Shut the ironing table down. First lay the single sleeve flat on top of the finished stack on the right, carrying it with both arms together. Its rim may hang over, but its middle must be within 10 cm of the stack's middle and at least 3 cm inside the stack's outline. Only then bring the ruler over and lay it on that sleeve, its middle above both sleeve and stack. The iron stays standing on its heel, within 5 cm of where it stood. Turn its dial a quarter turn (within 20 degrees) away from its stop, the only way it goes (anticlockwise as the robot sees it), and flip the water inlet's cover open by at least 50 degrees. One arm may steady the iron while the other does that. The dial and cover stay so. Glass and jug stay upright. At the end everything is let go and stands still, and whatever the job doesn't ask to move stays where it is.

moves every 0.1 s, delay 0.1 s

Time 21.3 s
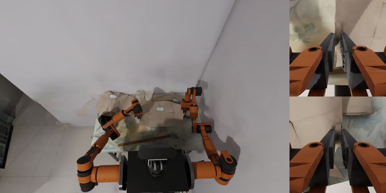C555 R584796409512599502597489479008e591764354 L477796397505599511599494510009e418754357

R529501519501504497492 L528501530503502499492
R529501520500503497492 L528501529503502499492
R529501520500503497492 L528501529503502499492
R529501519501503497492 L528500530503502499492
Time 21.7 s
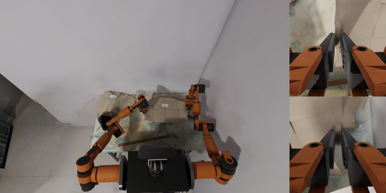C555 R596797417516599502595485474008e595760356 L489797410507599515600492506009e427747359

R529502518501503497492 L527501530503502499492
R525506516500503497492 L524505525503502499492
R521510514500503497492 L520508521502502499492
R516516510e499501499 L514516515
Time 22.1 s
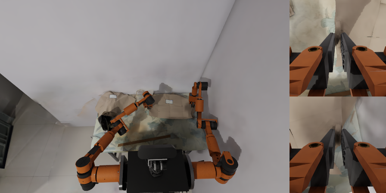C555 R607799425521598502594481470008e599756359 L499799422508598519600491501009e436739360

R513521507e498506497 L509521510
R508527503 L503528505
R505531501 L499532501
R503532500 L497533500
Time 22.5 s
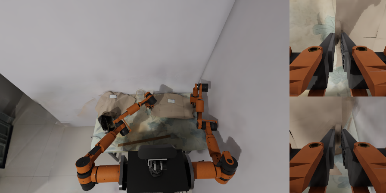C555 R612809428522598502593480469008e599757358 L503809426510598520600490500009e441739359

R503532500 L496532500
R502523500 L497523500
R501513499 L498514499
R501509500 L499510499
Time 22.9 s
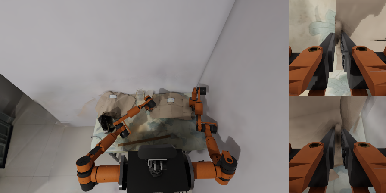C555 R613821428522598501593479470008e599762355 L502820426509598520600490501009e440744357

R500509500 L498510500
R500505500 L499505500
hold
hold
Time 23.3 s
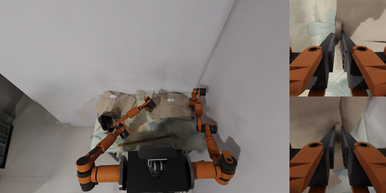C555 R613823428522598502593480470008e599762354 L501823427510597520599490501009e440745357

hold
hold
hold
hold
